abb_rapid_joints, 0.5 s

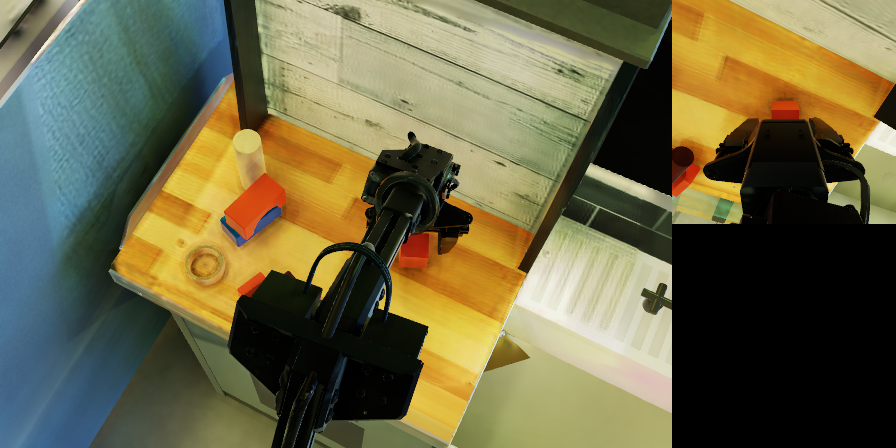R joints 7 38 -2 2 49 -19, 400 49 53, 5 1 -100, 42 -91 2, 46. Camera 64 -42 843, 36 19 -91, 48 -88 0
MoveAbsJ [7.4,38.4,-2.4,2.0,49.1,-19.4], vmax, fine, tool0;
g_MoveTo 46.3;

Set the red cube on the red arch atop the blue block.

MoveAbsJ [7.2,39.2,-2.6,2.3,48.6,-19.2], vmax, fine, tool0;
g_MoveTo 46.7;
